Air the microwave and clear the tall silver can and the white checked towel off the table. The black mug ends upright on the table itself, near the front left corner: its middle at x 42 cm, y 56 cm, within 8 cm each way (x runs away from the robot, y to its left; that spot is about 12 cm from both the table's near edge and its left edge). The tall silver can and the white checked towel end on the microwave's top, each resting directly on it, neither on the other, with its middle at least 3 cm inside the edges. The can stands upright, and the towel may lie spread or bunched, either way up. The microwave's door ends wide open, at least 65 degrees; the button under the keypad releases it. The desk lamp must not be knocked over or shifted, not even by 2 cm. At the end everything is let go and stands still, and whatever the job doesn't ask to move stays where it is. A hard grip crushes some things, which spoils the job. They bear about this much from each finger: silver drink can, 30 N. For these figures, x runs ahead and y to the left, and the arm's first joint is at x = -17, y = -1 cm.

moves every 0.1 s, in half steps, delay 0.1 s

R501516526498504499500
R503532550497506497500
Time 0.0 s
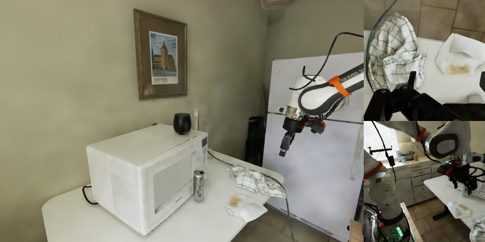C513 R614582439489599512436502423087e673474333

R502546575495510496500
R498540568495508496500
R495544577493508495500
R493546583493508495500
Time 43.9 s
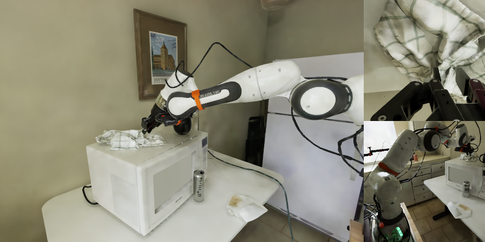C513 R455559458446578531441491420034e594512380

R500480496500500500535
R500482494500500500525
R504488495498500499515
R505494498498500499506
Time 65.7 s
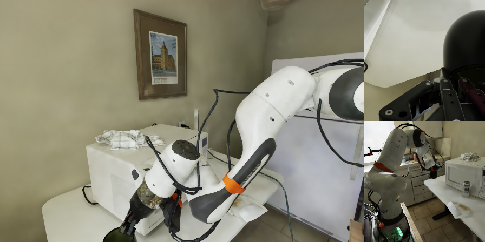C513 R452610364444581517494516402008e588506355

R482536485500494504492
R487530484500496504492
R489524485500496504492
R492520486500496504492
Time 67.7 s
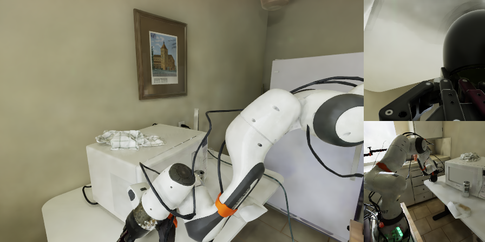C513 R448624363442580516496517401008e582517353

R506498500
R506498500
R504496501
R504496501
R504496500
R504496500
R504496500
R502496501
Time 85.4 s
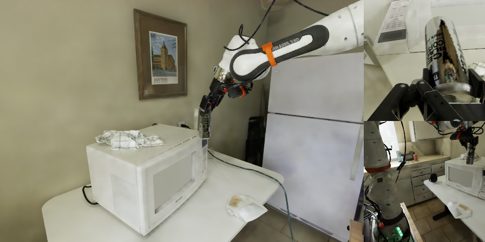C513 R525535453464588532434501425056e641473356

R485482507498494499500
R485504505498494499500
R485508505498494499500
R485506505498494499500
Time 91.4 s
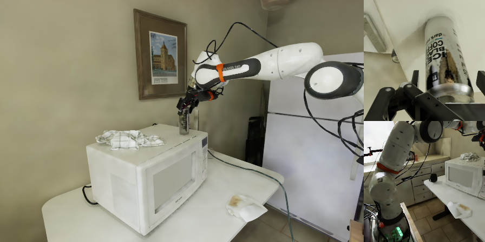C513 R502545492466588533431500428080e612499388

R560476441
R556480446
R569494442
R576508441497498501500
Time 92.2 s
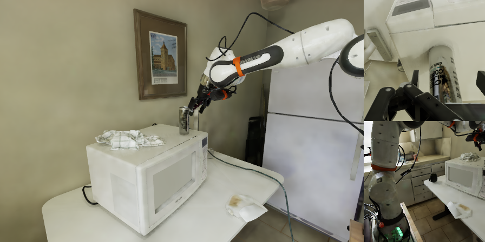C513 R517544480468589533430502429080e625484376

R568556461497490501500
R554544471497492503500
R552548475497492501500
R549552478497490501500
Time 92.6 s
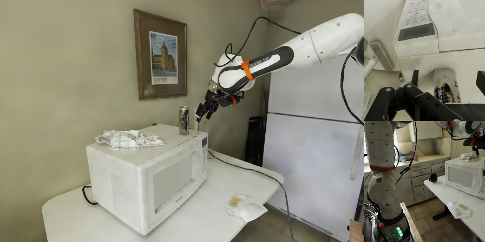C513 R525550476469590532431502428080e630480371

R553562479497488501500
R540546485499490504500
R535552492499490504500
R529558496499490502500
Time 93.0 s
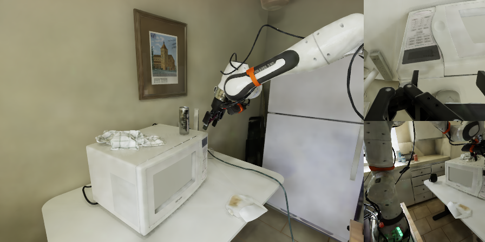C513 R533560473470591529433501426080e633478369

R530570499499490502500
R521554501499490502500
R516558508499490502500
R509564516499490502500
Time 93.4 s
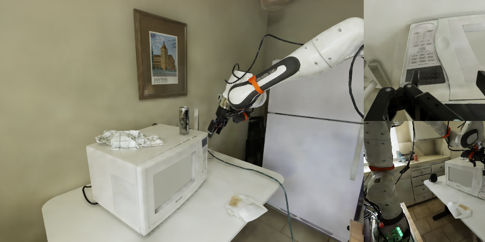C513 R540571471471592527435501424080e634478369

R507578522499490502500
R500564523499492502500
R496572528499490502500
R493576531499490502500
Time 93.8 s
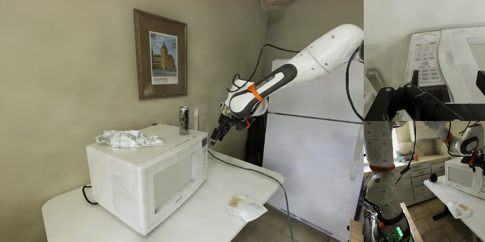C513 R543581471471593525437501422080e633479372

R494586534499488502500
R490568533499492504500
R487572534500492504500
R485574535500490504500
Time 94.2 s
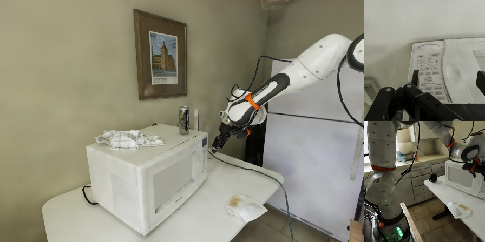C513 R545591472472593523439501421080e630482376

R484584537500490504500
R481568533500492504500
R477572538504492508500
R470576540506492513500
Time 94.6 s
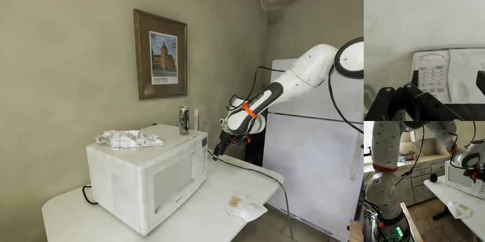C513 R546603474472594521441501419080e628485381

R469586544507492515500
R473570539506494513500
R469576542507494515500
R464576544510494519500
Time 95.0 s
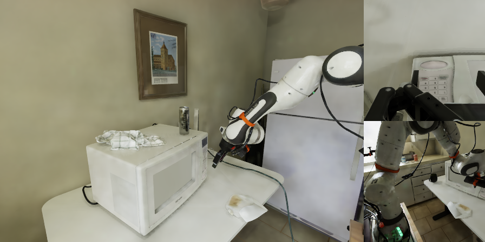C513 R546615476468592523443501418080e625491389

R459580547513494522500
R464570544510496519500
R466566545510498519500
R467554543512500519500
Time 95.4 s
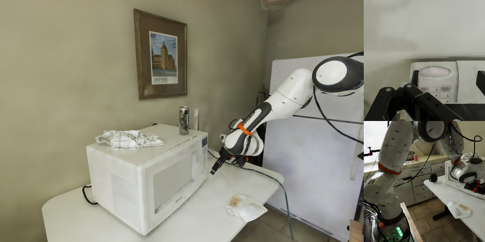C513 R543625478461589526445501416080e625498397

R465544542511500521500
R470540540510500519500
R474534540509500516500
R477528538508500514500
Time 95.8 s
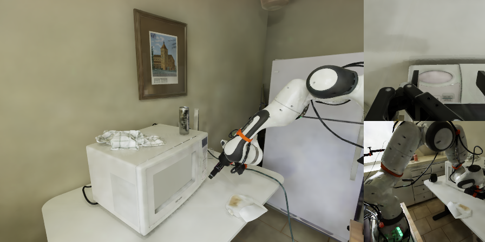C513 R541632480455584529446500416080e627505404

R478524537508500512500
R478522537507500511500
R480522535507500511500
R482522536507500511500
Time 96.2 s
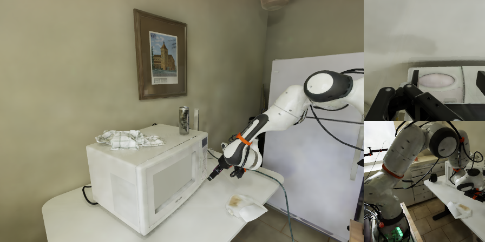C513 R539635481452582531446500416080e629510408

R487518536507500509500
R489514534506500507500
R490508533504500506500
R489504530505500504500
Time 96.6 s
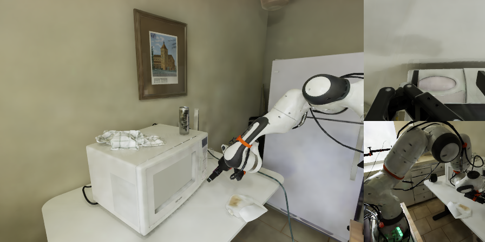C513 R538637481450580532446499416080e630513411

R489502530505500504500
R491502529505500504500
R493504525
R496506518
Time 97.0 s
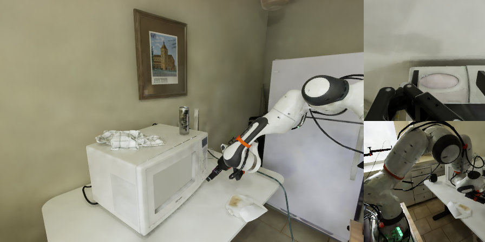C513 R538637483449579533446500416080e630514412

R498506510
R499502502
hold
R500496496
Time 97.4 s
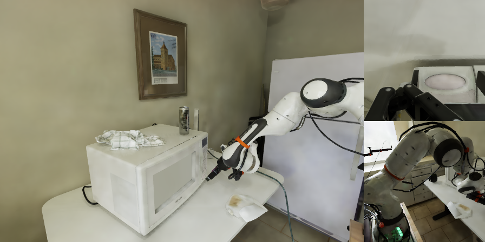C513 R537638486448579533446500416080e631516413

R501496496
R503498497
R503498497
R503498497
R503498497
R503498497
R503498497
R503498497
R503498497
R503498497
R503498497
R503498497
R503498497
R503500497
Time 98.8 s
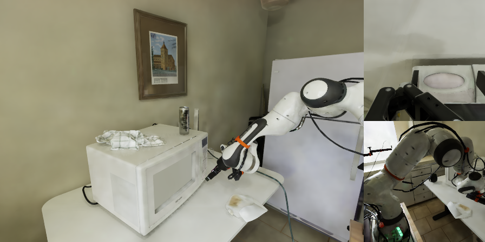C513 R537638485448578533446500416080e631516413

hold
hold
hold
hold
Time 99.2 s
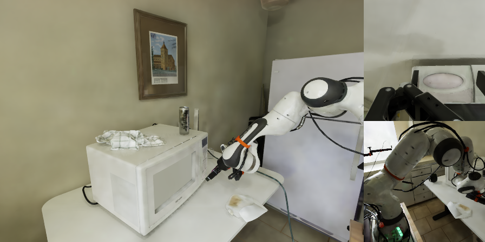C513 R537637485448579533446500416080e631516413

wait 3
R495504502500500500460
R492510504500500500460
R490514505500500500460
R486516508500500500460
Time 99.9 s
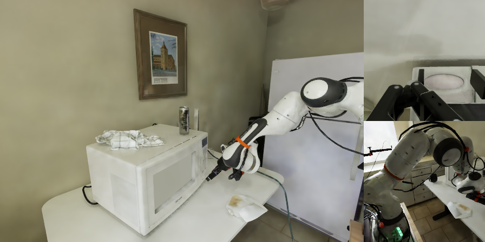C513 R537638485448579533446500416067e631516413

R483518511499500502460
R480518514499500502460
R476518519499502502464
R473520520499502502474
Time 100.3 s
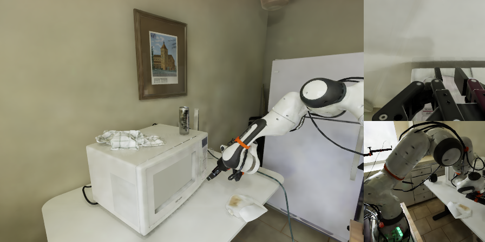C513 R537638485449579534446501416021e629516412

R471520521499500504484
R469520520497500503494
R471518521
R473518522
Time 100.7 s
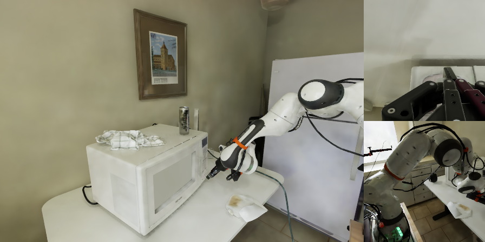C513 R535639486449579534447502416000e628517412

R471518521
R471518519
R471518519
R471518519
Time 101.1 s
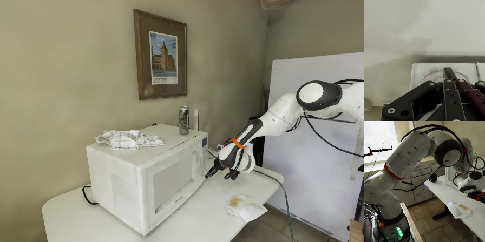C513 R533639488449579534447502415000e626518412

R471518519
R471518521
R468518522
R465516525
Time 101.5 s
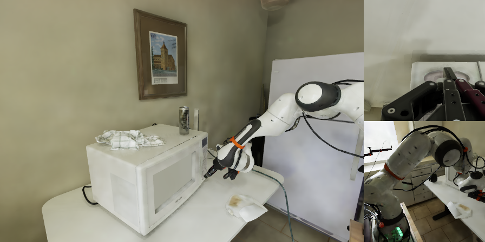C513 R532639488449580533447502415000e625518412

R463516525
R462516526
R500500500500500500500
R500500500
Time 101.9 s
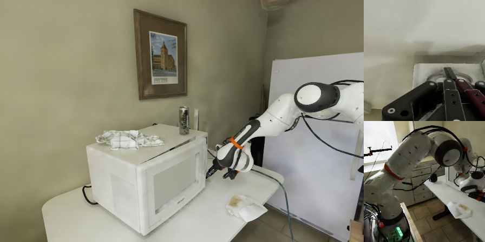C513 R533640489450580533447502415000e624519412

R497498503
R495498502
R520498486
R545496472500500500500
R543496471
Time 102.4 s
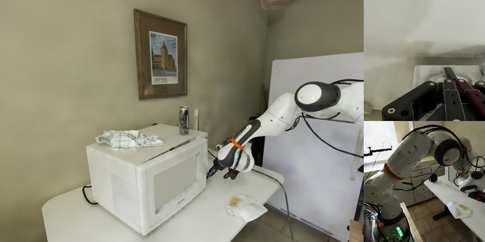C513 R534640489451580533447502415000e625518411

R559482479497500497500
R568466489496500494500
R572456495494502493500
R592438505490504488500
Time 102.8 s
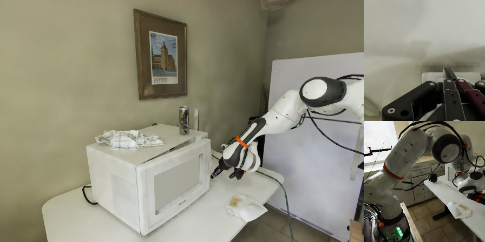C513 R541639487453581534445502417000e628514411

R606426514485506484500
R618414523482508480500
R623406525481510478500
R586432511485508484500
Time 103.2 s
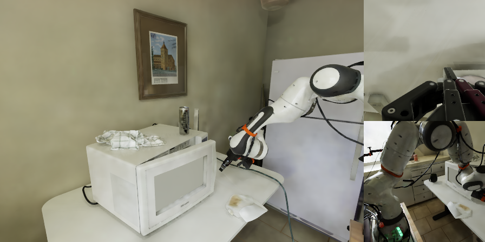C513 R558628492461587531442503418000e633502404

R544462495491504490500
R509492482493502495500
R496514477494500498500
R494520483
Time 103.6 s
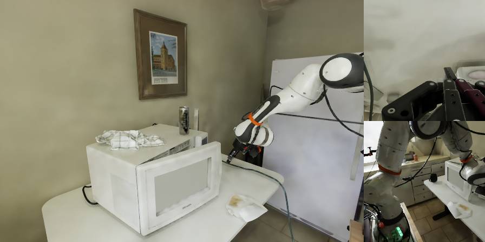C513 R567619495466589529440503420000e635494398

R495516490
R497510497
R496506500
R497506503
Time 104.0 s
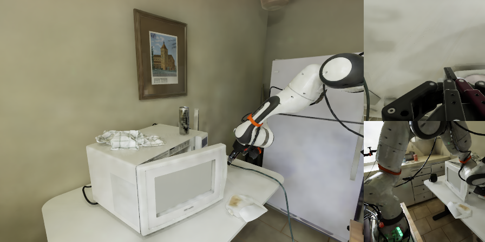C513 R567620492466590528440502420000e635494397

R497504503
R496504505
R496504505
R498502506
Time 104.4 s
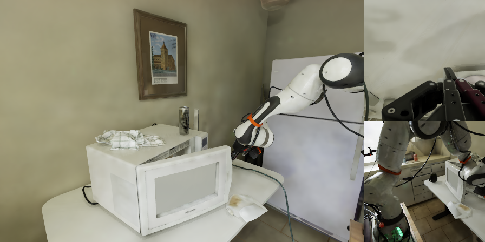C513 R567621492466590527440502420000e635494398

R498500506
R497500507
R498500506
hold
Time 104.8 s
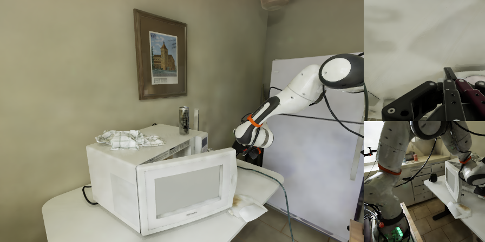C513 R566621493466590527440502420000e634495398

hold
hold
hold
hold
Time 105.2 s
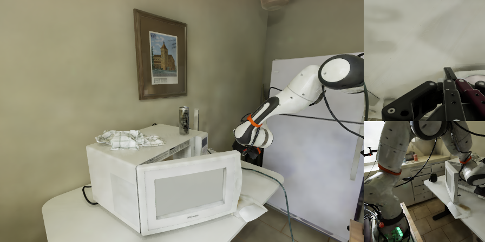C513 R566621493466590527440502420000e634495398

hold
R500498500500500500540
R500498500500500500540
R500498500500500500540
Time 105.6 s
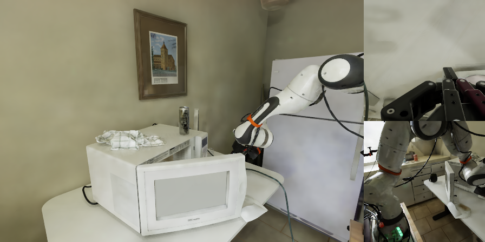C513 R566621493466590527440502420002e634495398

R501498498500500500540
R501498498500500500540
R501498498500500500540
R501498498500500500540
